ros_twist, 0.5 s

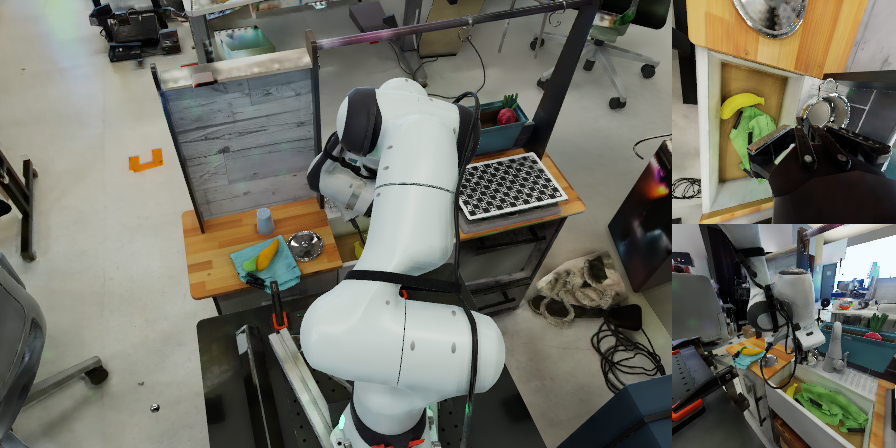R 643 -120 32, 32 8 -95, 91 25 33, 6. Camera -274 148 1166, 60 -14 -79, -22 -98 0

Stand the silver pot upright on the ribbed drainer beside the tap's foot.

twist: {linear: {x: 0.000, y: 0.000, z: 0.001}, angular: {x: -0.01, y: 0.00, z: 0.00}}
gripper: {position: 0.000}
